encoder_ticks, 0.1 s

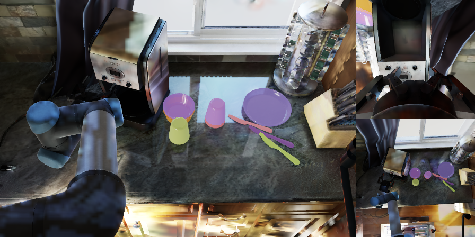R joints -166 -82 110 -28 -238 0, 592 156 243, 95 -30 -1, 30 95 0, 85. Camera -85 -101 997, 58 1 -81, 2 -100 0
163,1111,3302,1734,-661,2051,85

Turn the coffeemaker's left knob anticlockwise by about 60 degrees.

164,1110,3304,1731,-661,2044,45
